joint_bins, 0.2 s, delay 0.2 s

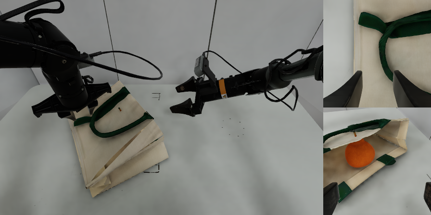R joints 6 130 -83 -97 -60 53, 450 -51 127, 18 90 -41, 98 -20 -2, 99. L joints -27 96 -65 25 56 -73, 338 209 174, 31 21 -93, 53 -85 -1, 36. Camera 15 -12 496, 73 2 -69, 2 -100 -1

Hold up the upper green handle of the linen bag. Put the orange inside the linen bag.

done
